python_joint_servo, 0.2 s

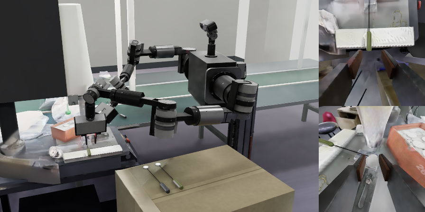R joints 2 101 -17 -59 48 42 71, 767 33 105, 72 38 -58, 47 -88 0, 25. L joints -9 73 6 -50 -119 77 53, 764 280 144, 4 -43 -90, -99 -10 0, 35. Torso joints 493. Base. Camera 736 1791 865, -19 -92 -34, -98 20 0
right.servo_j([0.034, 1.761, -0.301, -1.034, 0.844, 0.735, 1.231])
right.gripper.move(0.025)
left.servo_j([-0.151, 1.269, 0.111, -0.880, -2.074, 1.341, 0.930])
left.gripper.move(0.035)
torso.move(0.493)
base.move(0.000, 0.000, 0.000)

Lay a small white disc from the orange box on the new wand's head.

right.servo_j([0.017, 1.774, -0.298, -0.982, 0.857, 0.713, 1.194])
right.gripper.move(0.019)
left.gripper.move(0.034)
